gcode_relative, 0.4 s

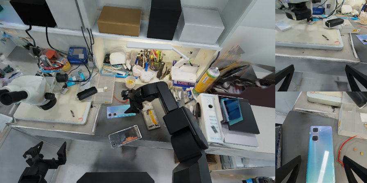R 602 -69 65, -9 69 -72, 99 14 1, 79. L 394 243 84, 93 -2 -37, -1 -100 2, 99. Base. Camera 270 -92 754, 52 -5 -85, 0 -100 6

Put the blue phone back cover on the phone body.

T1 G91 G1 X-2.4 Y-6.2 Z-24.3 A-1.9 B0.5 C0.7 S78.8
